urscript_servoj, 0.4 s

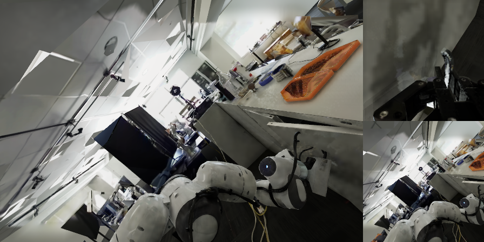R joints -24 80 11 -77 -25 186 -66, 759 -140 -340, 53 1 -85, -77 42 -48, 14. Camera 230 -533 344, 54 84 -8, 52 -40 -76
servoj([-0.4132, 1.3916, 0.1963, -1.3397, -0.4299, 3.2538, -1.1597])
rq_move(214)

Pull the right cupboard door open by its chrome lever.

servoj([-0.5547, 1.2511, 0.2539, -1.7007, -0.6084, 3.3604, -1.2751])
rq_move(255)
